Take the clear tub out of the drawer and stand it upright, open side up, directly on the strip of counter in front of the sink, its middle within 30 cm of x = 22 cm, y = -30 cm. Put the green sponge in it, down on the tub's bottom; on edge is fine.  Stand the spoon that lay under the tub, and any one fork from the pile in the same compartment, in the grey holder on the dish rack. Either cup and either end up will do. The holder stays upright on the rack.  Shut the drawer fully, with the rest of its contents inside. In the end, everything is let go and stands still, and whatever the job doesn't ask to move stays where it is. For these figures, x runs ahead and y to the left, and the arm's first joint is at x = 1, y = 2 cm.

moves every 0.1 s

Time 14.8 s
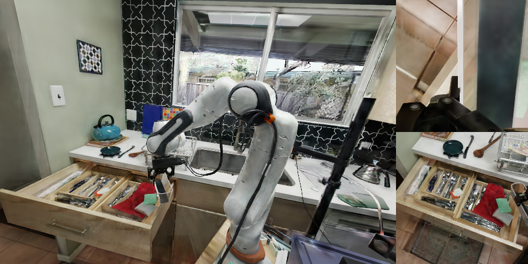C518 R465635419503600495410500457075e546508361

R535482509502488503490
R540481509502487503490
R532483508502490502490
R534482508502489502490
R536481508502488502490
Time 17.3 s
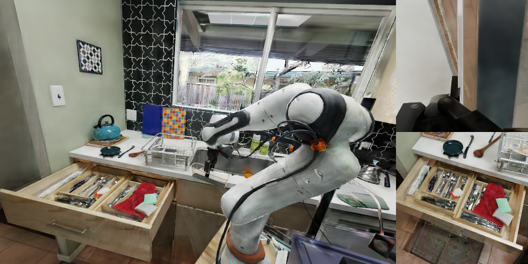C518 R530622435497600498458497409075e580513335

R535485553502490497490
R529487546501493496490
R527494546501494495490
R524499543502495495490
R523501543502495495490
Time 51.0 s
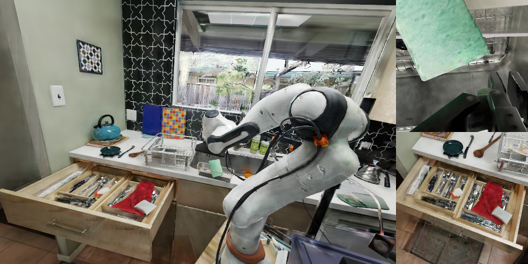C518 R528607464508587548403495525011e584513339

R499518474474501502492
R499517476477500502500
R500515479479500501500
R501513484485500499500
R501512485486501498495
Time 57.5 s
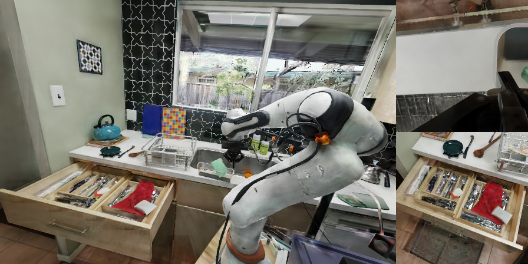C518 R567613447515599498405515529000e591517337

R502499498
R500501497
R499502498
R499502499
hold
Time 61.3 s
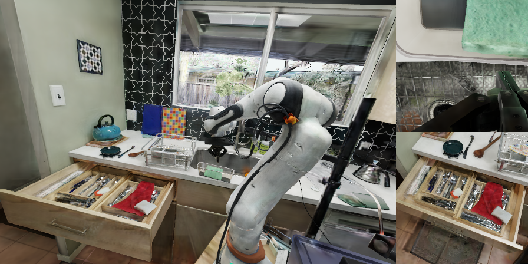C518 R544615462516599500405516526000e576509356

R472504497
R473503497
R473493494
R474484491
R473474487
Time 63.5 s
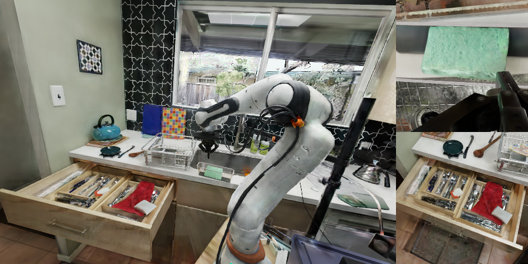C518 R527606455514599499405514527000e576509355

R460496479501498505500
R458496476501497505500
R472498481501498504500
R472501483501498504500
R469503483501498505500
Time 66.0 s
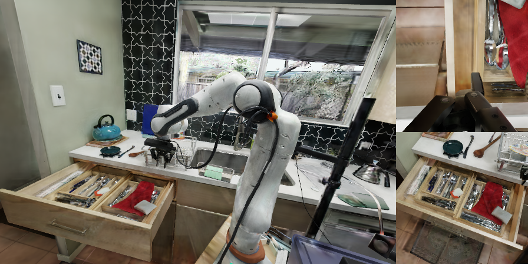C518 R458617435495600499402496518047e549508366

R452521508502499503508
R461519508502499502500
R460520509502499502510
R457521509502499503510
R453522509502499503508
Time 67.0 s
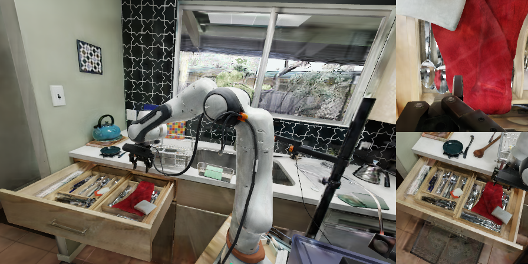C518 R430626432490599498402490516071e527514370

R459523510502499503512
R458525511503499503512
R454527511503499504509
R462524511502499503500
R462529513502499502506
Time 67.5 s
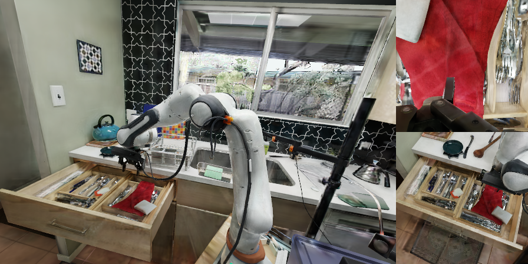C518 R417632431487599499402487515082e518519372

R462532515502499502506
R458536516502499503500
R466532515502499503500
R470538518502499502500
R475540521
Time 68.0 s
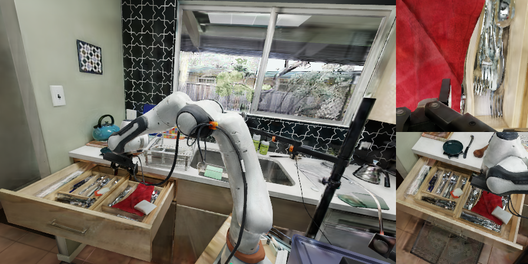C518 R405641432486599498402486514088e507528375

R477541523
R479539523
R485530520502499502500
R487526518502499502500
R489523517502498502500
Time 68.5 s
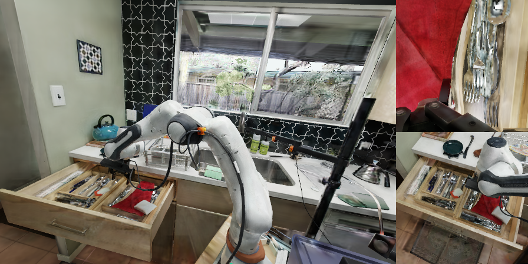C518 R400651435486599499402487515088e500535378

R490521516502498502500
R492520516502498502500
R493520515
R494519515
R494519514
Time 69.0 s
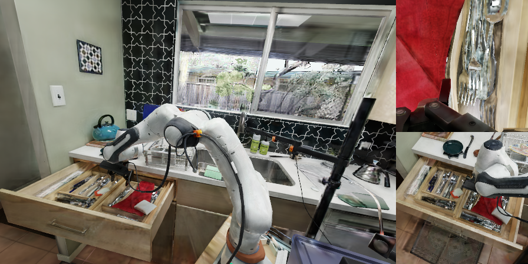C518 R398655436486599499402487515088e498539379

R494519514
R495517513
R496514513
R497512512
R497510511
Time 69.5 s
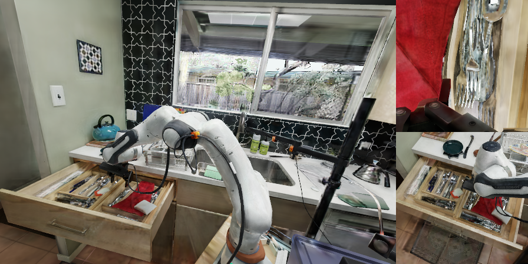C518 R397657437486599499402487515088e496541380

R498509511
R499509511
R500509510
R500507507
R499504503
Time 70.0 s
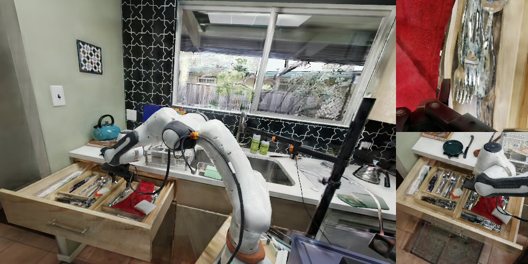C518 R397659440485599500402485513088e496542381

hold
R498498498
R499498498
R501498499
R502499499
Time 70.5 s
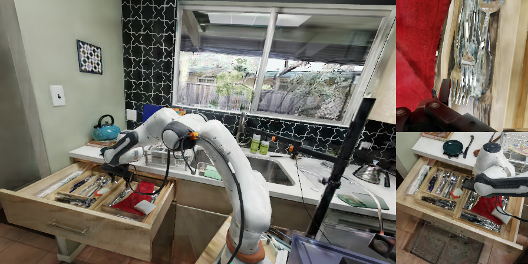C518 R396659440484599500402484513088e496542381

R502499499
R502499499
R502499499
R502499499
R502499499
R502499499
R502499499
R502499499
R502499499
R502499499
R502499499
R502499499
R501505497499501500481
R500510495497501500481
R499515493497501501465
R497518493496501501475
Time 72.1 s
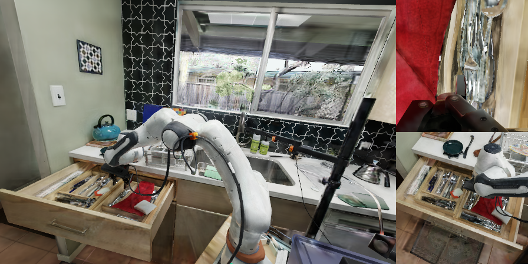C518 R396661439484599499402485515061e495543381

R495521492496500502465
R493523493496500502474
R492526495497499503469
R491526497497499503478
R491522501498499503488
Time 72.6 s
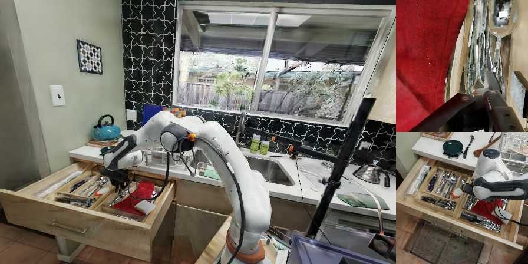C518 R397667434485599494402486516017e494545382

R491520503499499503500
R490517504500499503500
R489516505500499503500
R488516504500499503500
R488516505500499503500
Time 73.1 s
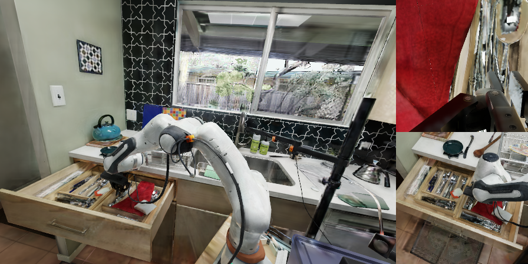C518 R397672434485599494402486517016e493547382

R488516505500499503500
R488516506500499503500
R488513506500499503500
R489510506500499503500
R489508506500499504500
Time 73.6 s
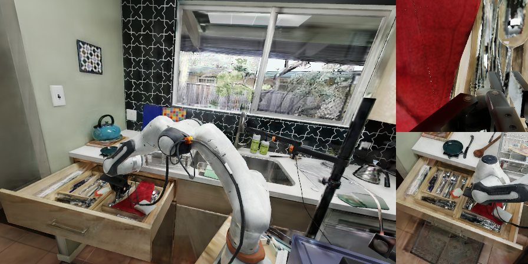C518 R396674433485599494402486517016e492549383

R489506506500499504500
R490506506500499503500
R490506506500499503500
R492506505
R494505504
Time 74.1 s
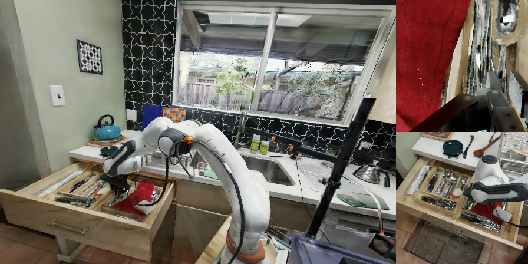C518 R395676435482598494403484516016e492550384

R496503502
R498501500
hold
R500498499
hold
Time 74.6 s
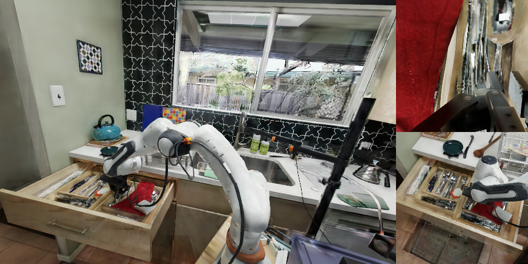C518 R393676435482598493403483516016e491551385

R502499499
R502499499
R502499499
R502499499
R502499499
R502499499
R502499499
R502499499
R502499499
R502499499
R502499499
R502499499
R502503499
R502506499
R502508500
R501510500
R500511501
R500512501
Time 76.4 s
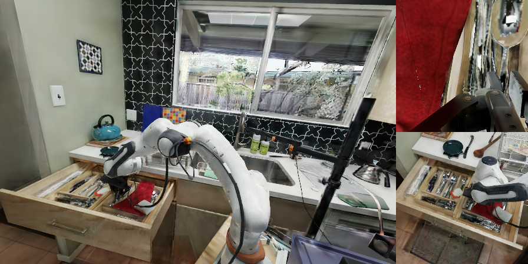C518 R395677434482598493403484516016e491552385

R499511501
R499511501
R499511501
R499511502
R499510502
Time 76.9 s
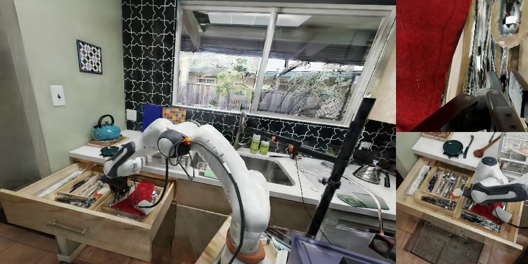C518 R394678434482598493403483516016e491552385

R500510502
R500509502
R501508501
R502506501
R503504501
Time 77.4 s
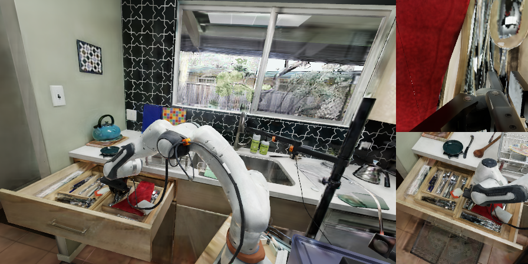C518 R394679435481598494403482516016e490553385

R503503501
R503503501
R502504501
R500504501
R500504501500500499484
R501504501500500499484
R501502502500500499488
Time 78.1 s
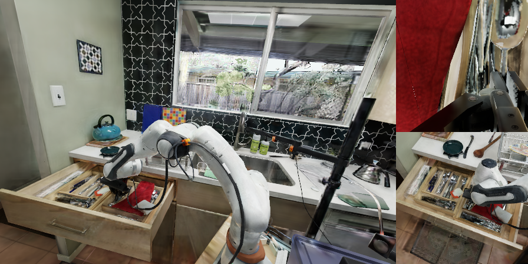C518 R394680435481598494403482516010e490553385

R500501502500500499490
R500501501500500499490
R500501501500500499490
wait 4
R499494501
R498486501
R498471502
R498456502
R498442502
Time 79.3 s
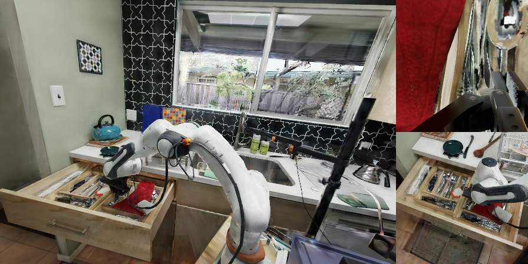C518 R393677435480598495403482516010e491552385

R500433501
R502444500
R502459499
R504474498
R507485497500500497491
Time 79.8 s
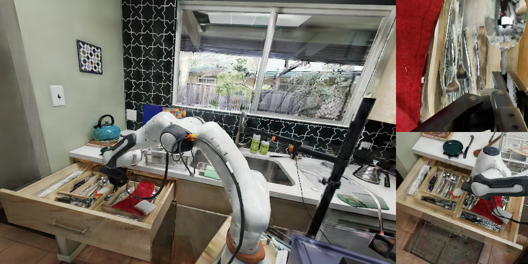C518 R391665436479598494403480515010e494546383

R507488497500501497491
R507488498500501497491
R505487498
R504488498
R503492498
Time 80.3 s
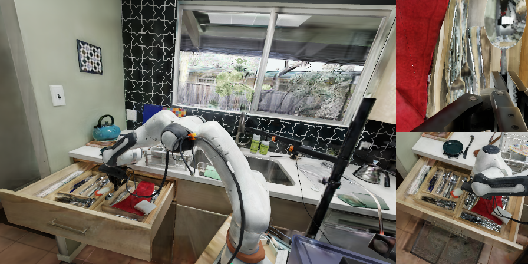C518 R393663436481598494403483516010e494545383

R502497499
hold
R500503500
R499503501
R498502501
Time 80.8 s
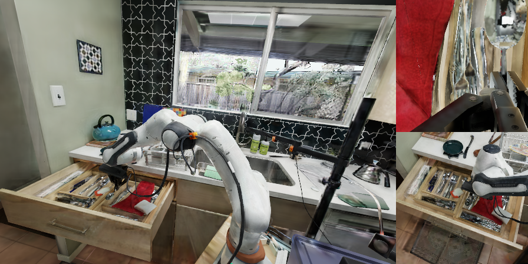C518 R394661435482598494403483516010e495544382

R498501502
R498501502
R497501502
R497501502
R497501502
R497501502
R497501501
R497501502
R497501502
R497501502
R498501501
R498502501
R499502501
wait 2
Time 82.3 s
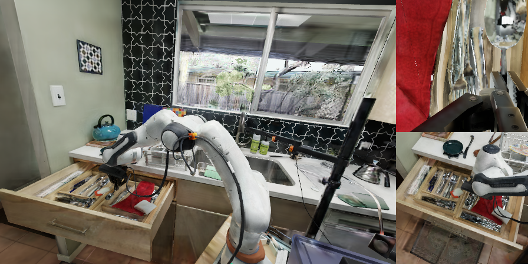C518 R393662435482598494403483516010e495544382

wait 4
R505489499502500499491
R509478499504500498491
R518458498508500496491
R526440494511501495491
R535426489513502494491
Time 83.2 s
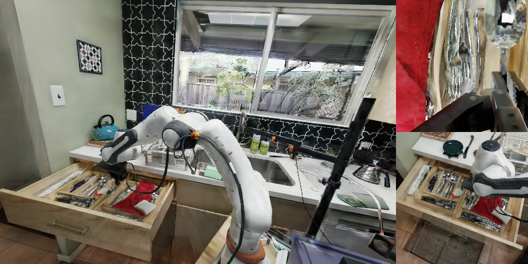C518 R394653439484599504402483513009e497540379

R543419485513502493491
R539441483508502494491
R543443483507502494491
R546443487508502493491
R549436490510503492491
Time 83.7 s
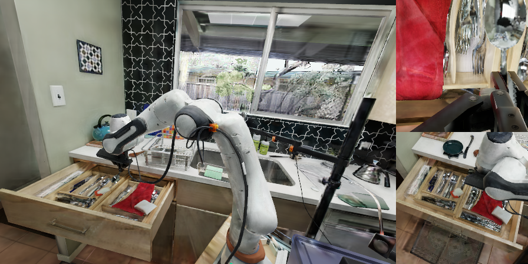C518 R402628438489597521402486511009e508525370

R550429489511503492491
R551425488511503493491
R552425489511502493491
R552427490511502493491
R552428492511502493491
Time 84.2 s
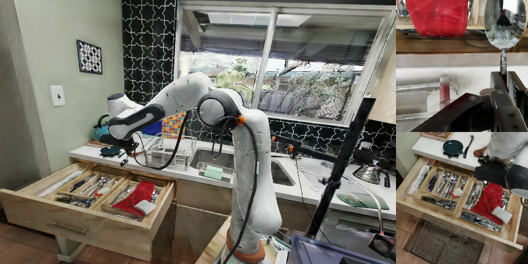C518 R415600439497592539401492511009e524515365

R551430493512502493491
R549430494512502493491
R548432494512502493491
R547433495512502493491
R542440495511502494491
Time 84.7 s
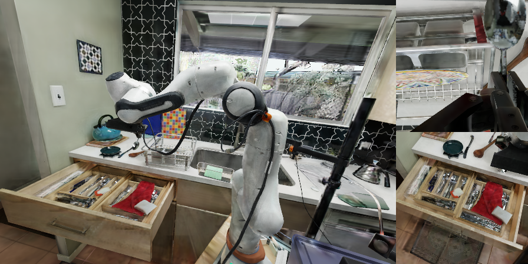C518 R427576440504584554401497512009e537510364

R538446496511502494491
R527465495507502496491
R518481495504501497491
R512493495
R510499495
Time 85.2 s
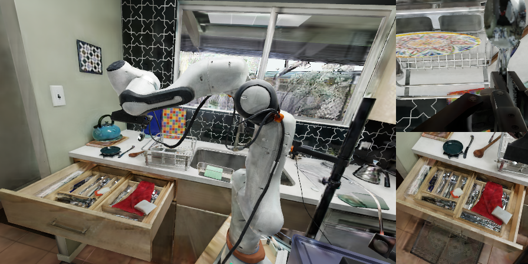C518 R434562441506579561401498512009e544508363

R509500494
R509500494
R507500494
R506500496
R505500497
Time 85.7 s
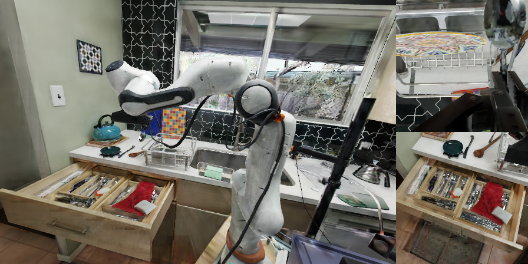C518 R436562440509578562401501513009e545508363

R503500499
R502500499
hold
hold
hold
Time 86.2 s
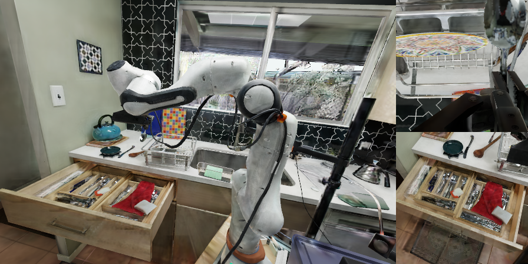C518 R437562440508579561401500513009e546508363

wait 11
R501504511506499498491
R503508521512498495491
R505515531518497493491
R505520537521496492491
R505523540523495491491
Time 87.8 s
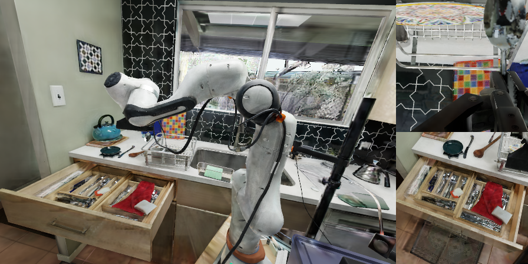C518 R439564448513564576401506512009e545508363

R506523542523494491491
R506523542523494491491
R506522542523494491491
R505525538521494491491
R504528534519495492491
